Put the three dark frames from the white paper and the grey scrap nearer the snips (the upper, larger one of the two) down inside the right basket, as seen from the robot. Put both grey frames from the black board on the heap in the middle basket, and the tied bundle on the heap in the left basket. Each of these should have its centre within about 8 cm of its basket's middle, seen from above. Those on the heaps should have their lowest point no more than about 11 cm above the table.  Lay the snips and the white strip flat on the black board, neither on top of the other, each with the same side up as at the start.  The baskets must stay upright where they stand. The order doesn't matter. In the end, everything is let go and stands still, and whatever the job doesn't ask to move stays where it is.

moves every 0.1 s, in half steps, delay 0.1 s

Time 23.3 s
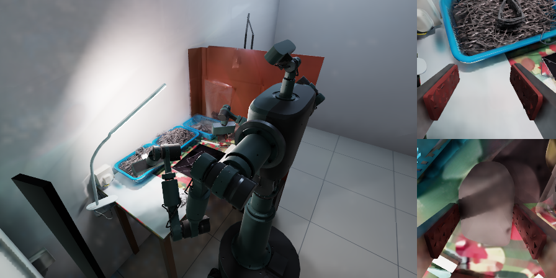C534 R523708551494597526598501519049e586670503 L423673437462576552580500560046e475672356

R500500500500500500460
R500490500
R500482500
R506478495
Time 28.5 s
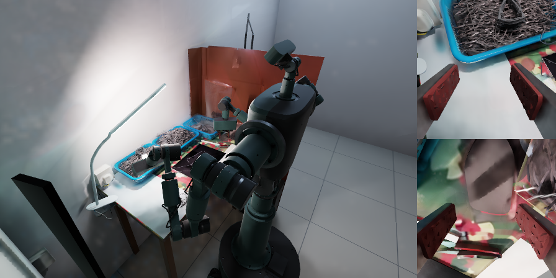C534 R527702549499600506600501508055e581666508 L423673437462576552580500560046e475672356

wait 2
R500508500e504502499
R504518502500494500500e510506497
R506518501500494500500e513508498
R504510499e507504500
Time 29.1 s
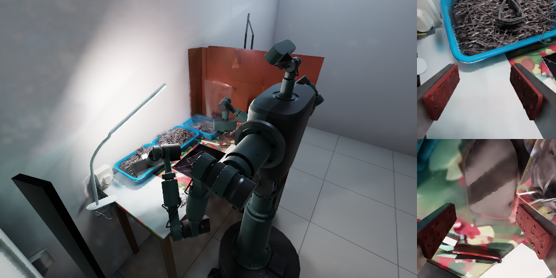C534 R527704549498600506599501511055e581667508 L423673437462576552580500560046e475672356

hold
hold
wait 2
R500508500
R502518499
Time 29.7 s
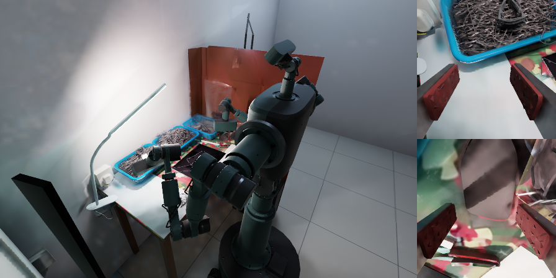C534 R528705549499600506599501511055e582667508 L423673437462576552580500560046e475672356

R502512499
R500506500
R500506500
R502506499
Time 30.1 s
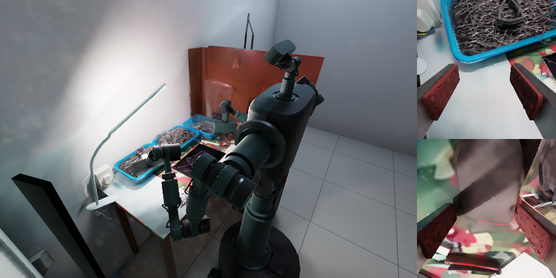C534 R528707549499600505599501511055e583668508 L423673437462576552580500560046e475672356

R500504500
R500504500
R500504500
R500502500500500500460
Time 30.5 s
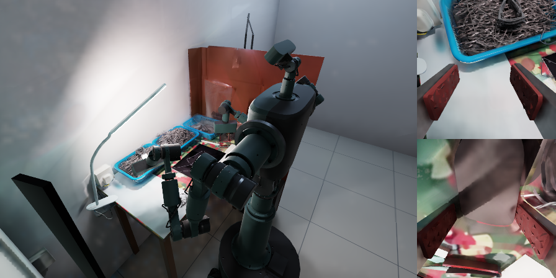C534 R528708549499600506599501511055e583668508 L423673437462576552580500560046e475672356

R500502500500500500460
R506504501500500500460
R501498502500500500460
R500502500500500500460
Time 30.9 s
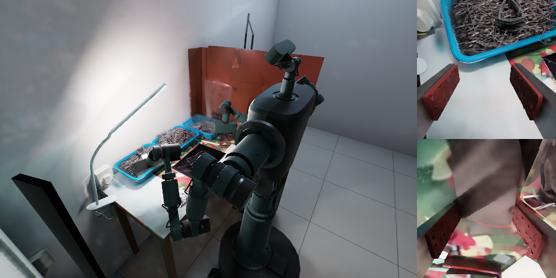C534 R528708549498600506599501511048e583668507 L423673437462576552580500560046e475672356

R500492500
R499480498
R499476496
R499474491
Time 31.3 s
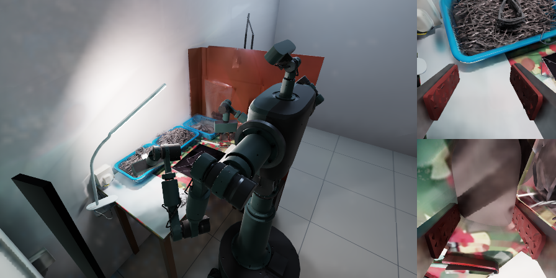C534 R529706549499600506599500511048e583668508 L423673437462576552580500560046e475672356

R499474491
R498480494
R499492496
R499498498
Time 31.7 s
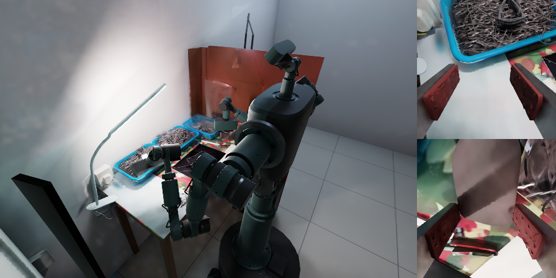C534 R528702547499600506599500511048e581667507 L423673437462576552580500560046e475672356

hold
hold
R505472496500508500490e491494501
R516414488501524504490e474484499
R527378480503534508490e462476496
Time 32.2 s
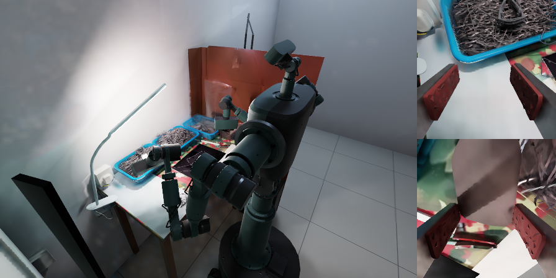C534 R529696547499600506600501505048e580666507 L423673437462576552580500560046e475672356

R525404480502528506490e470480497
R510462490500512503490e487490499
R502494499
hold
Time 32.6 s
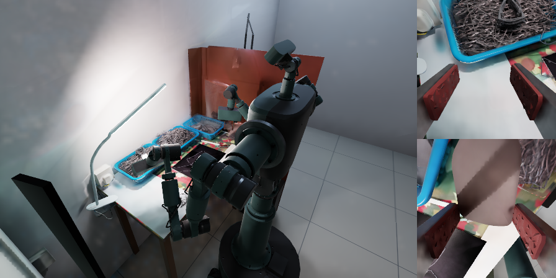C534 R533681544496600507599505489048e575662507 L423673437462576552580500560046e475672356

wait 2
R495500504e498498501
R483502515501504502490e493494508
R470506527503508500490e489490515
R458508538504512499490e485484523
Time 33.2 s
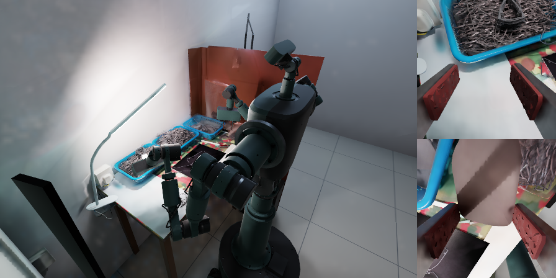C534 R531681545496600508599505487048e574661508 L423673437462576552580500560046e475672356

R447510549506516501490e478478528
R440514556504520502490e476474532
R438516560502522503490e474468536
R436518564504522505490e473464537
